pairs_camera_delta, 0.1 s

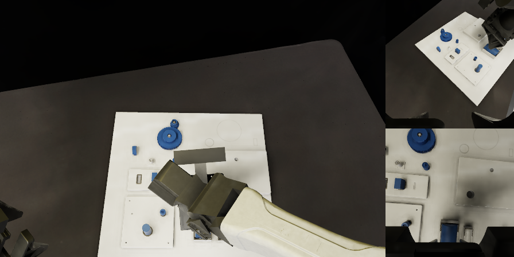R 21 187 673, -1 9 100, 100 -8 2, 39. L -279 177 548, 49 -14 86, 71 63 -31, 74. Camera 744, 3 -46 -89

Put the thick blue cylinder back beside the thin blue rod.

R: position x=+1 y=+0 z=-14 rotation rx=-1.3 ry=-0.6 rz=+3.7 grip=+1 | L: position x=+0 y=+0 z=+0 rotation rx=+0.1 ry=+0.0 rz=+0.0
